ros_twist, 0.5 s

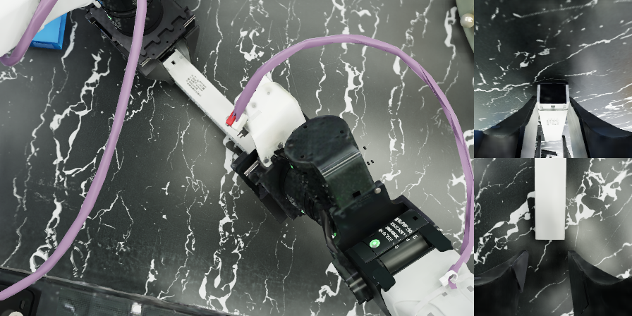R 244 -31 32, 37 57 -74, 84 -54 1, 44. L 338 114 21, -6 -10 -99, 84 -54 0, 28. Camera 143 -9 767, 13 3 -99, 22 -98 0

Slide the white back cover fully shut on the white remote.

right_twist: {linear: {x: 0.011, y: 0.010, z: 0.001}, angular: {x: -0.01, y: 0.00, z: 0.00}}
right_gripper: {position: 0.010}
left_twist: {linear: {x: -0.006, y: 0.006, z: -0.013}, angular: {x: 0.04, y: 0.02, z: -0.01}}
left_gripper: {position: 0.025}
